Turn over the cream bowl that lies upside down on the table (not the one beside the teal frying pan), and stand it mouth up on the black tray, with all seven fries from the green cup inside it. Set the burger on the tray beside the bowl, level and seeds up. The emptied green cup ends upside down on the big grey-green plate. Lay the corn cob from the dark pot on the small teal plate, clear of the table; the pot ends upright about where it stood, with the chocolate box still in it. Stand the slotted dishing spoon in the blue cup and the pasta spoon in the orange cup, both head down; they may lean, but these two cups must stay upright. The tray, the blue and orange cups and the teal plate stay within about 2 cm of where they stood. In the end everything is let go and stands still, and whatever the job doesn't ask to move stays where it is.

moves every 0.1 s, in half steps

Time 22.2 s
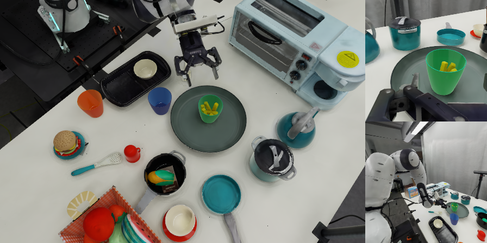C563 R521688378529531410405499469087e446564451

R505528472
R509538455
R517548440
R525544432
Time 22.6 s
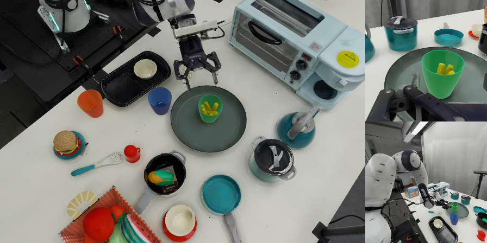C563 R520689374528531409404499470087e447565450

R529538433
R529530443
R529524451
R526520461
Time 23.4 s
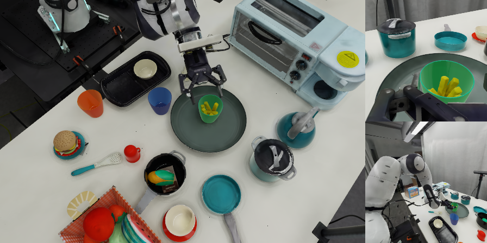C563 R524691363527531409404500471087e450570445

R518520476
R519520474
R516520477
R513520483
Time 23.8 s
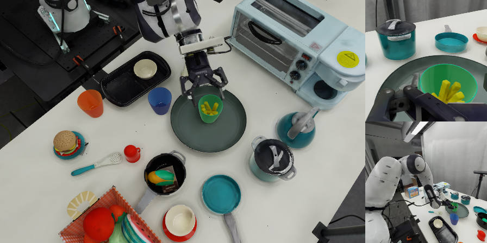C563 R525691360527531409404500471087e450571444

R512520486
R511520490
R513520491
R513520491
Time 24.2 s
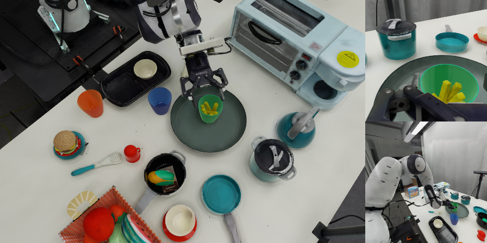C563 R526692360528531409405499470087e450571443

R510518492
R506512493
R503506497500498498460
R502500500501500496460
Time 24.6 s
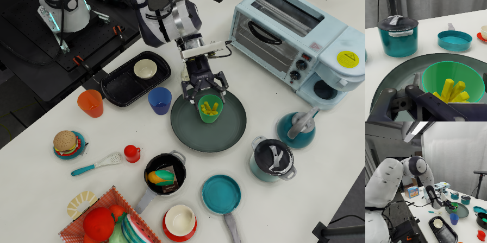C563 R526694359529531410405498469084e452573442

R500498502501500496460
R500496502500500498460
R500498502500500498460
R500498502500500498460
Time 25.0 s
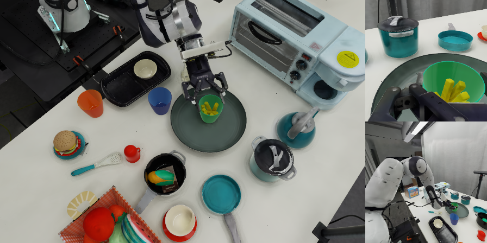C563 R527694358529531410405499469077e452573442

R498498501
R498498501
R498498501
R498498501
R498498501
R498498501
R498498501
R498498501
R498498501
R498498501
R498498501
R498498501
R498498501
R498498501
R498498501
hold
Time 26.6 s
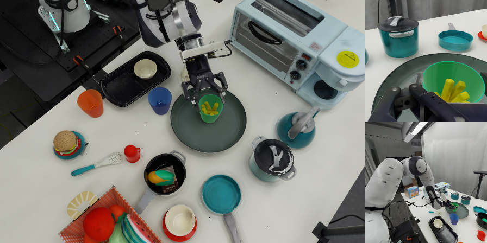C563 R527694359530531410405500469077e451573442

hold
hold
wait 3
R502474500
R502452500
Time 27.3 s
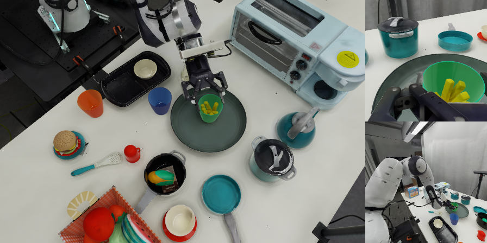C563 R526694359530531410405500469077e451573443

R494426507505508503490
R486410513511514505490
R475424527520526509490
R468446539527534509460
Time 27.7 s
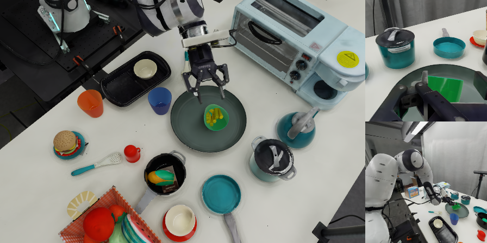C563 R526683359524535410403502475066e446566445

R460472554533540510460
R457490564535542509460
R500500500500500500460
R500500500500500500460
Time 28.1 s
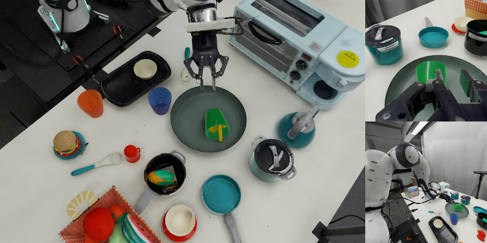C563 R522677366508547412400503492030e441560448

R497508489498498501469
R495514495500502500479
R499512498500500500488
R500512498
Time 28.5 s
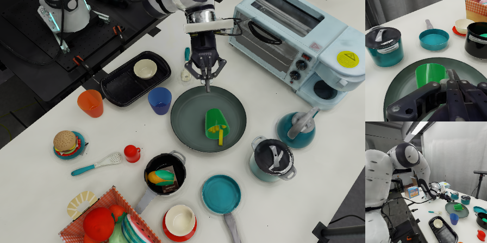C563 R522677365510546412400503491000e440560448

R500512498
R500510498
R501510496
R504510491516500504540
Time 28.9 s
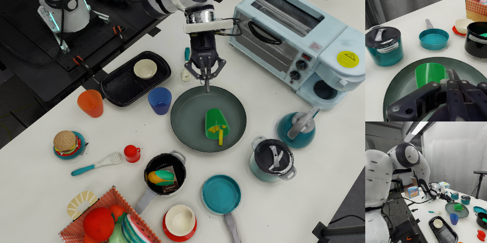C563 R522678365510547412401503490001e440560447

R508510483532500506540
R511506472544500507540
R517496463549500508540
R520490460550498506540
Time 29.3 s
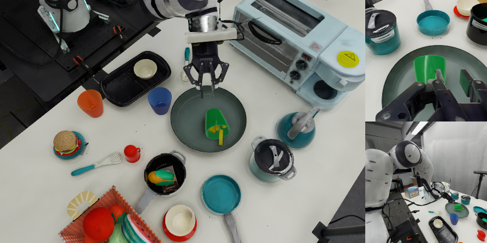C563 R522680361508564424400502492035e438560443

R524492461550498506540
R528496464548496508540
R531502466546496507539
R534512469544494507530
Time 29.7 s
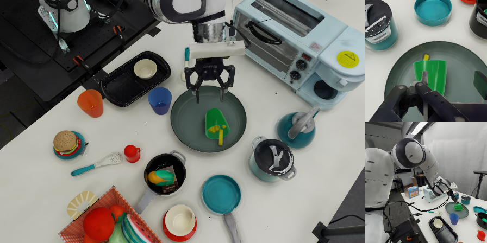C563 R523678355505581441400501494071e435561437

R536520470544494505521
R536526470546494505512
R533528467546494507500
R530528470545496509500
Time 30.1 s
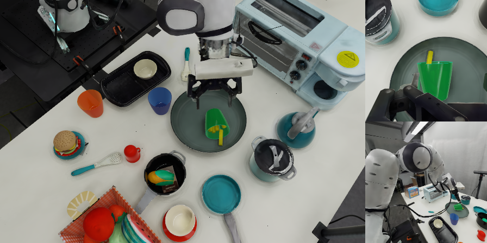C563 R526679350505591459400502493087e434565430

R531528477545496509500
R528526488533496506500
R528526495533494506500
R524526502533494506500
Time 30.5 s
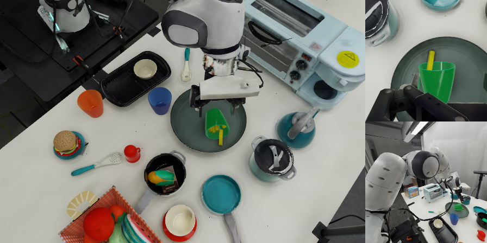C563 R527681346503596473400501493087e434571423

R521522505532496506500
R521522505528496503500
R519524507528496503500
R518526509528494503500
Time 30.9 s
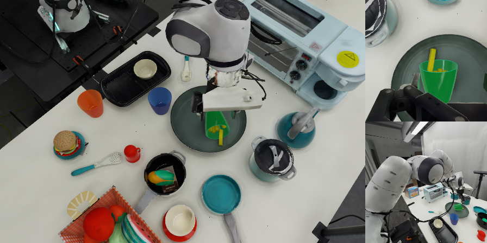C563 R528683344501598482400500493087e435575419

R518524511526494504500
R517520513520494503500
R517514516516494502500
R516510520514496501500
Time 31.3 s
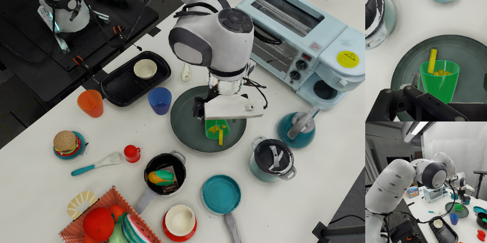C563 R529685343500599486400499493087e436579416

R513506522514496501500
R511504521512496501500
R511504521512494501500
R508506516510496500500
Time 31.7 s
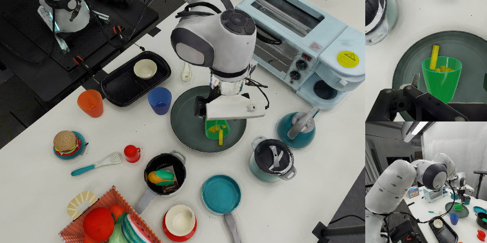C563 R530686344500599489400499492087e437580416

R506504510506498500500
R503504505
hold
hold
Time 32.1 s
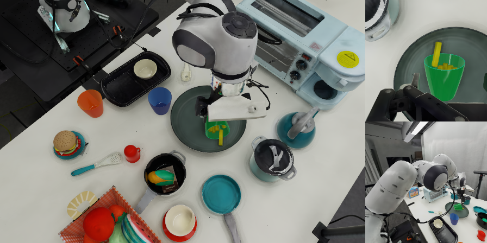C563 R531687345501600492400500491087e437581415

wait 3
R498518500
R499538498500498500500
R499556498
R500568494
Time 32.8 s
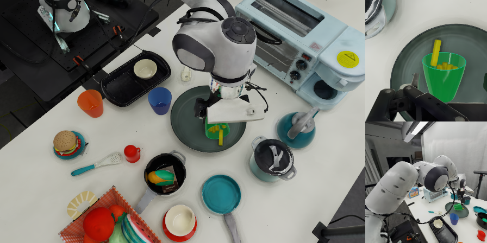C563 R530691346500600494400499491087e438583414

R503570486
R507564481494498499500
R507552479492498498500
R510542478490498498500
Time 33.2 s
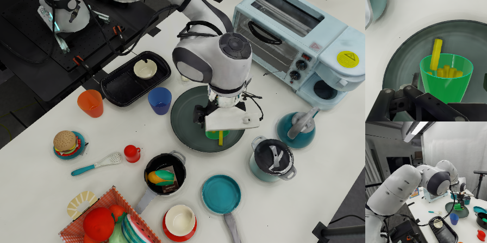C563 R529700347499600496400499491087e439587412

R510532478490498498500
R507526479490498498500
R507524479490498498500
R507518481490498498500
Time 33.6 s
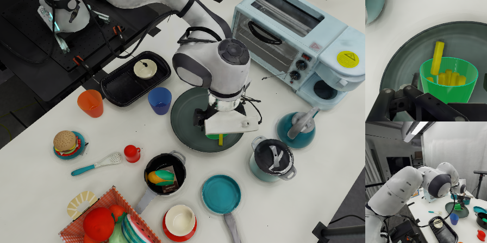C563 R530703346500600496400499490087e439590411

R507520481490498498500
R507522481490498498500
R507522481490498500500
R506518483492498500500
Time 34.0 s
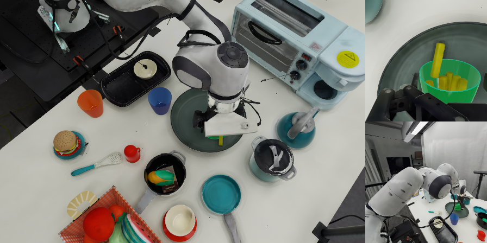C563 R529705346500600496400499490087e440591411

R508512483492500500500
R508508483490500498500
R508506485490498500500
R507504487490498500500
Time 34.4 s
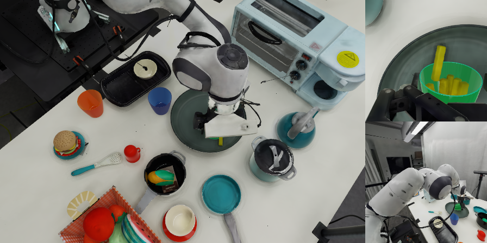C563 R530706345500600495401500490087e440592411

R505504489492500500500
R503504495
R503502497
R500502498498502500460
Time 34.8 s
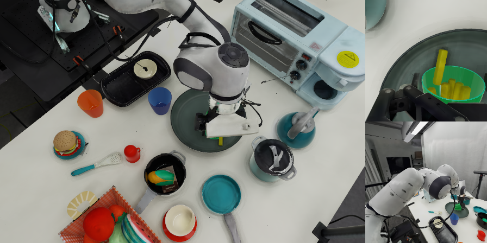C563 R531707344500600492401499489085e441592411

R498500500500502500460
R498500500500500500460
R498500501500500500460
R498500501500500500460
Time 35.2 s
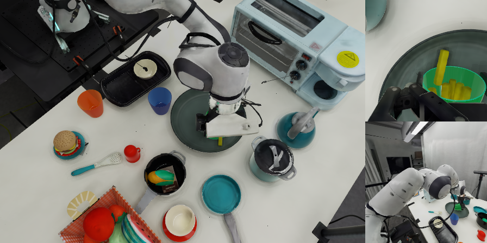C563 R531707344500600492401499490077e441592411

R498500501500500500460
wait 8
R499500496
R499498489
R501496480498500500490
R501494469496500499490
R502490467488500499490
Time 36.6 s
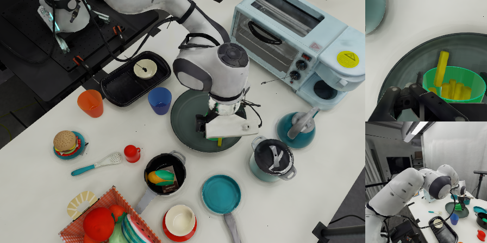C563 R530707343500600491401499490077e441592411

R506484468482500498490
R507474481470500497490
R503464495460500496490
R497454512451500496490
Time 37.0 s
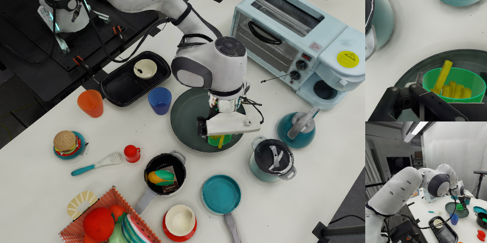C563 R532705337503597474401501489077e442589414

R492446525449500498490
R486440532449502498490
R482434533449502498490
R480430530448504495490
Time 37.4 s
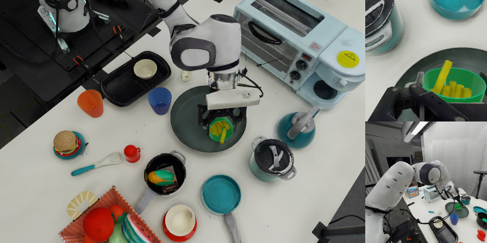C563 R533700340505587452401499488077e445582422

R481428528448504493490
R483428527448504493490
R488428524448504493490
R485418527460510494490
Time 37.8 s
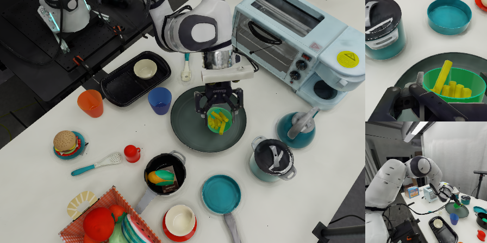C563 R531693345508570429401499488077e450575436

R481408526472518497490
R469414534488530499490
R460424544498536500490
R450442553506540501490
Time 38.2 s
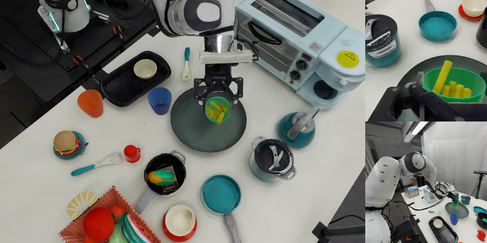C563 R529684350501565424400501500077e448569443

R447458563510538502490
R446468567511534505490
R446472569511532505490
R446474569511530505490
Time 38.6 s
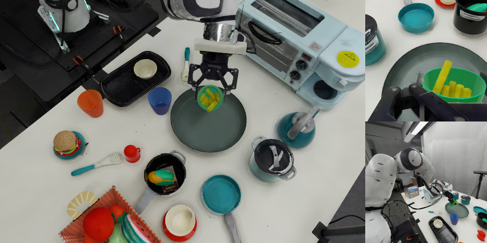C563 R522683359489570429401502517077e445565446

R446474569509528504490
R448476569510528502490
R447476571508528502490
R447478571508528500490
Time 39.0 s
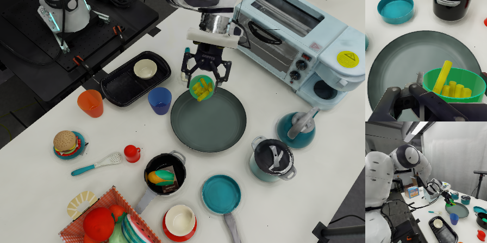C563 R516683369481573435404501528077e443562449

R447478573508528500490
R447480573508528500490
R445480573508528500490
R447480573506528500490
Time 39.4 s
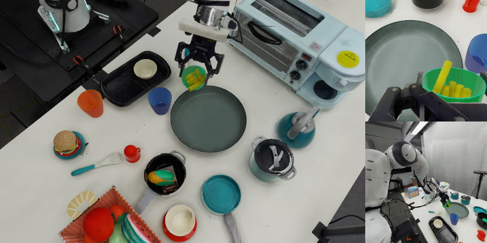C563 R511683377476576440407501538077e440559451

R447480573506526500490
R447482573506526500490
R447482573508526500490
R447482573508528500490
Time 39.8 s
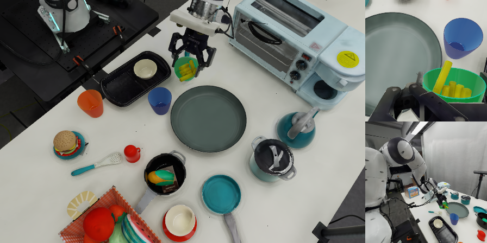C563 R503685388470580447413501550077e436556453

R447484571508528500490
R447484571507528498490
R447486571507528498490
R447486573507528498490
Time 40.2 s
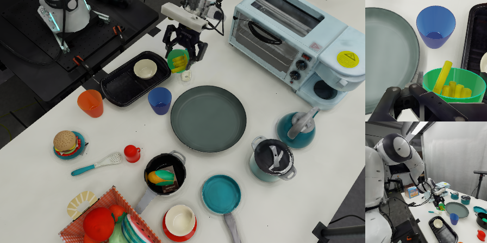C563 R497686397466582454420501560077e433553455

R447488573509530498490
R447490573509530496490
R448490569509532496490
R460486552507524498490
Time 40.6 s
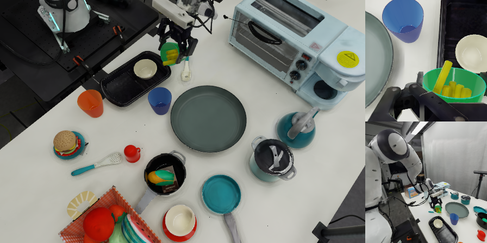C563 R490688406463585463429500571077e430551456

R466488545505524497490
R471490540505522495490
R476492539505522495490
R479492536505520495490
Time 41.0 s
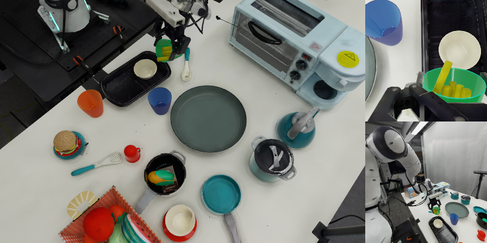C563 R485689411461586468437500578077e428550457

R489488528505514495490
R492490523505512495490
R495494519505510495490
R493498519505510495490
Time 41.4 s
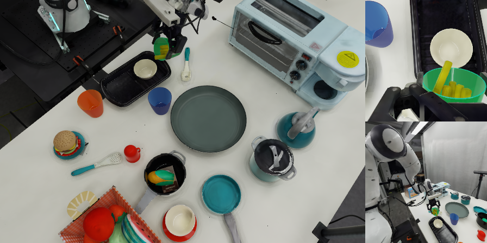C563 R483690413461587472441500581077e427550457

R492500517505510495490
R490500514505510495490
R493496511503510495490
R498492508503508497490
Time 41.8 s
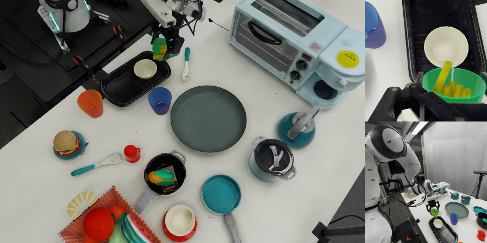C563 R481692415461588474444500583077e427550457

R500488506503506497490
R503486505
R503484503
R503484503
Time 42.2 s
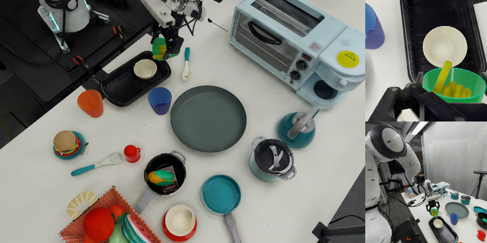C563 R481692415461589475445500584077e426549457

R503486503
R501490502
R499494504
R497498503
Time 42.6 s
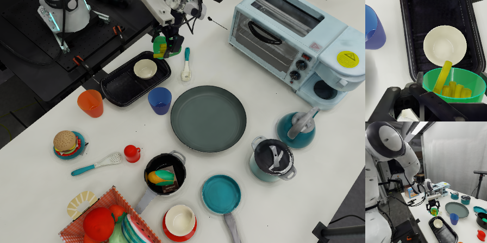C563 R482691415462589476447501585077e425549458

R497500503
hold
hold
hold
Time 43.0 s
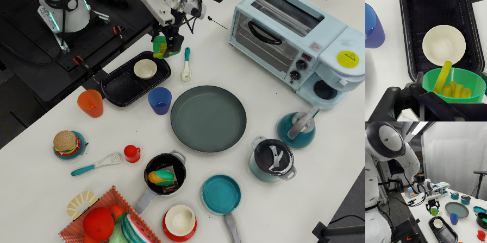C563 R482691415462589476446500584077e425549458

hold
hold
hold
hold
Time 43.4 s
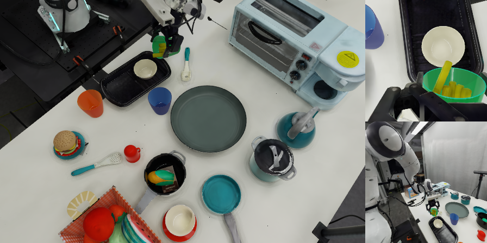C563 R481691416462589476446500584077e425549458

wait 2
R498508493507500489490
R492518490514500477490
R487526486521500466490
R479528485525500459490
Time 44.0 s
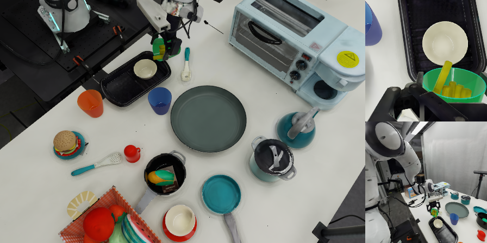C563 R481693414469594483446498584077e423548456

R475526485523498456490
R474524487523498456490
R477514492520498460490
R481504495517500463490
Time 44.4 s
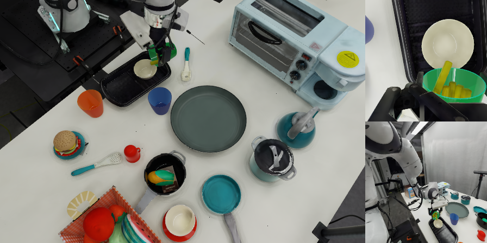C563 R478697412487599497446496584077e417547455

R485496494513500464490
R487492493513498466490
R486492490510498467490
R484494488510498467490
